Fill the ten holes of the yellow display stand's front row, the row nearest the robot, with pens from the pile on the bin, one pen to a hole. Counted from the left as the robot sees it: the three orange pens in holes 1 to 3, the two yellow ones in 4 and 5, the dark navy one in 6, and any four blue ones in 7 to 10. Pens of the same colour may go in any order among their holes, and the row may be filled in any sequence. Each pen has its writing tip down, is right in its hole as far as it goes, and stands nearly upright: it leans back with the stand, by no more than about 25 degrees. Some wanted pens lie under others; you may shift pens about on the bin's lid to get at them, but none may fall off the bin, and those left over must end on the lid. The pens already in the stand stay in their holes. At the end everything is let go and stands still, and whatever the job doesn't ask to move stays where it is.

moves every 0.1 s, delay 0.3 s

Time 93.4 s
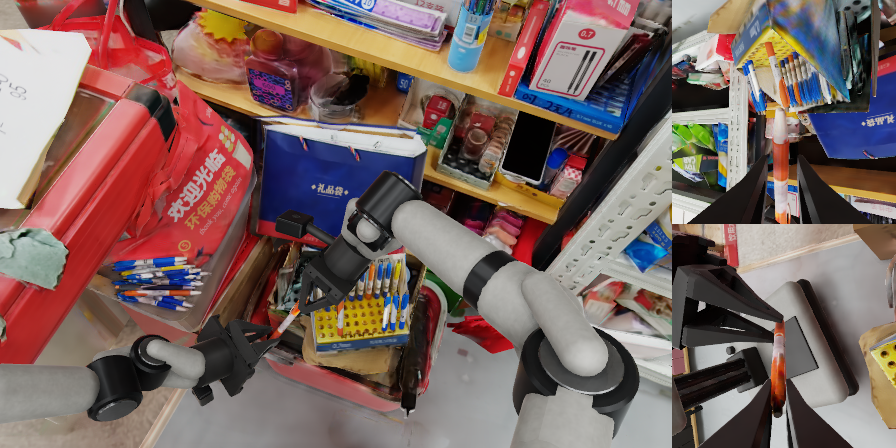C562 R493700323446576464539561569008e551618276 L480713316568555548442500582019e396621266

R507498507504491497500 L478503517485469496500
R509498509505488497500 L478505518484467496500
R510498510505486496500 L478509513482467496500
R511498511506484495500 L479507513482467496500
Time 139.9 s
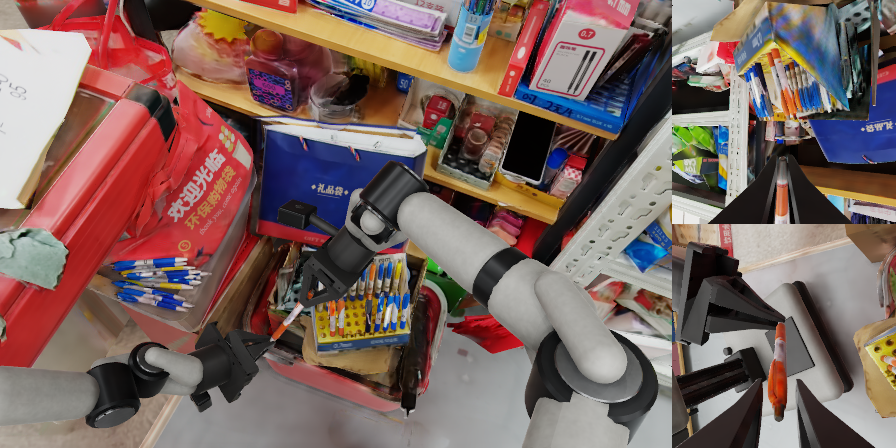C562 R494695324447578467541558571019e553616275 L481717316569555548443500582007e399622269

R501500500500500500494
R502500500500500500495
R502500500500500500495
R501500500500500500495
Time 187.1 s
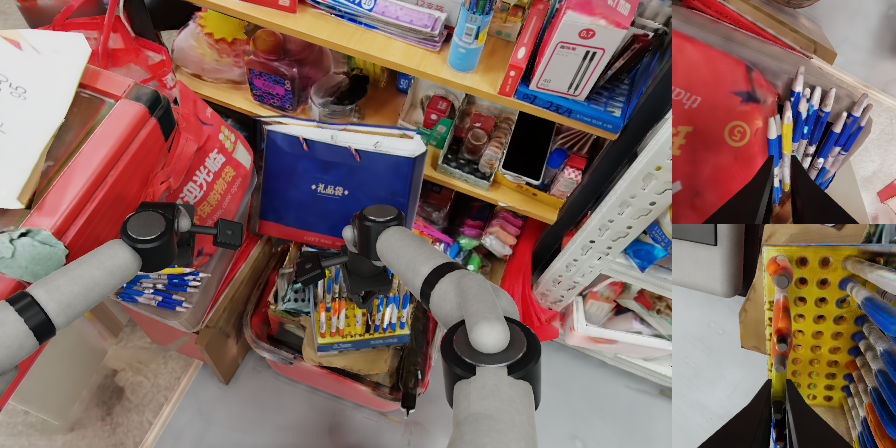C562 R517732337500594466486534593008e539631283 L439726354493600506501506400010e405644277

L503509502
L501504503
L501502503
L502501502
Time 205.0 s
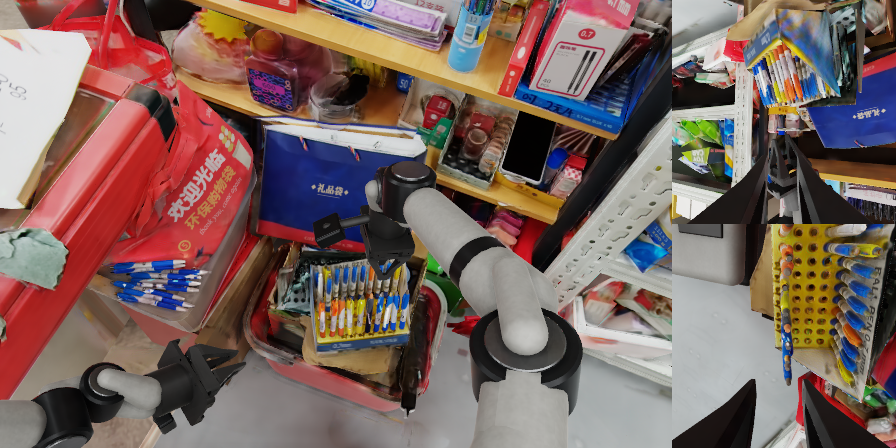C562 R524711343499595468487532594029e542619281 L470709307569555548443500582019e391614258

hold
hold
hold
hold
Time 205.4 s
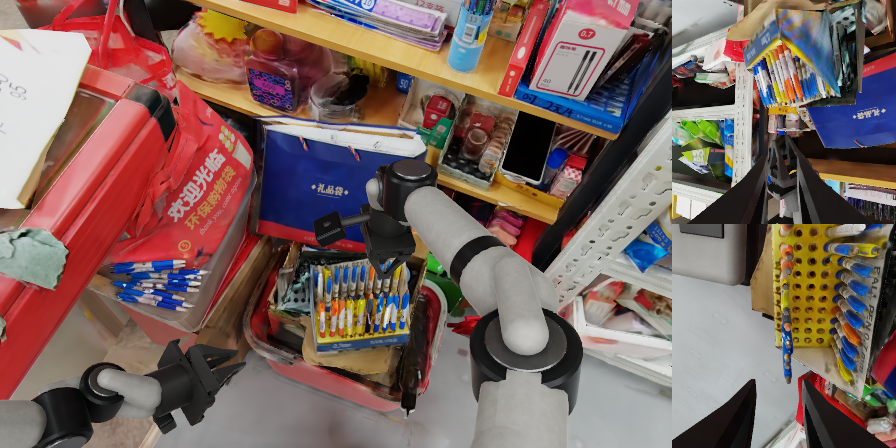C562 R524710343499595468487532594029e542619281 L470709307569555548443500582019e391614258

hold
hold
hold
hold
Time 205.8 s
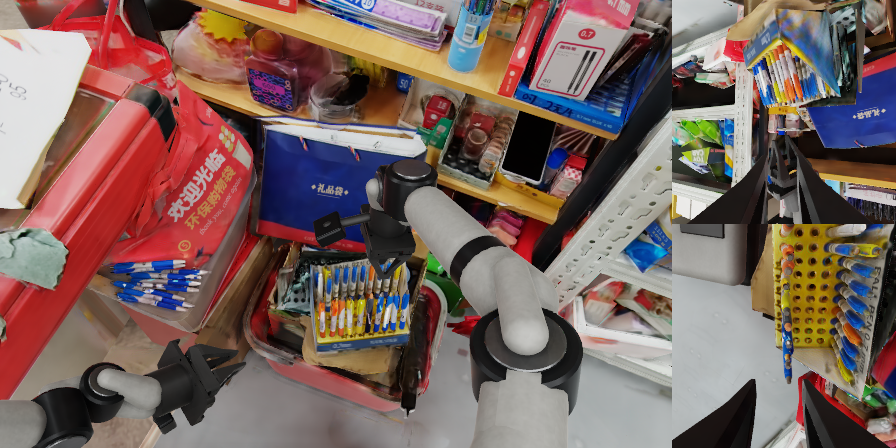C562 R524710343499595468487532594029e542619281 L470709307569555548443500582019e391614258

hold
hold
hold
hold
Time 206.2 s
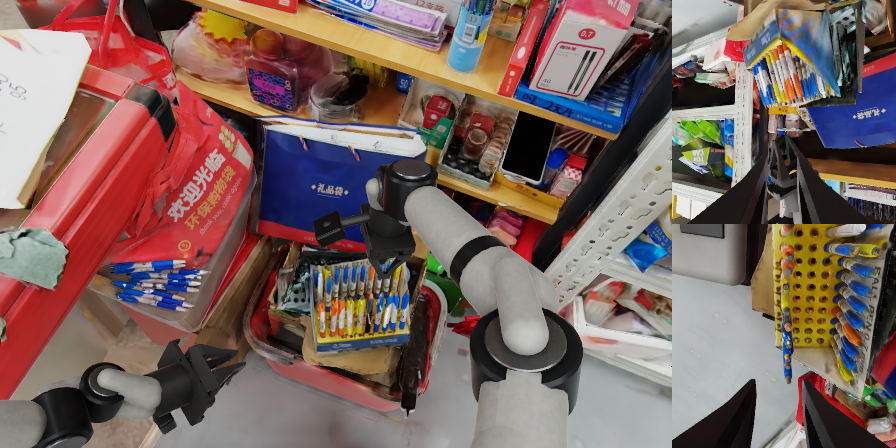C562 R524710343499595468487532594029e542619281 L470709307569555548443500582019e391614258

done
